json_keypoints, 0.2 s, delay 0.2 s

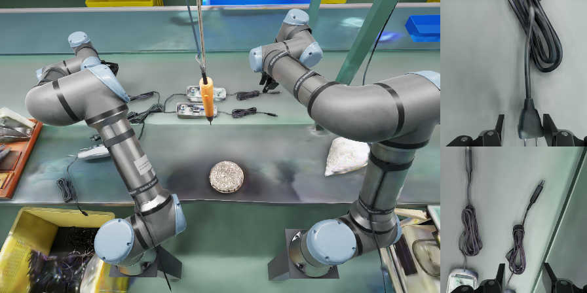R 635 -174 156, -5 24 -97, -98 -21 0, 42. L 725 558 20, -1 0 -100, -100 4 1, 44. Camera -139 -12 983, 50 2 -86, 1 -100 -2
{"right": {"points": [641.5, -202.1, 272.7, 665.7, -167.1, 156.3, 604.7, -180.1, 156.4]}, "left": {"points": [725.6, 558.3, 140.2, 692.5, 559.2, 20.5, 756.7, 556.9, 19.9]}}

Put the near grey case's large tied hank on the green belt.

{"right": {"points": [641.5, -202.1, 272.9, 665.5, -167.1, 156.4, 605.1, -180.0, 156.5]}, "left": {"points": [712.6, 546.9, 219.8, 680.5, 548.2, 99.9, 744.1, 545.9, 99.7]}}
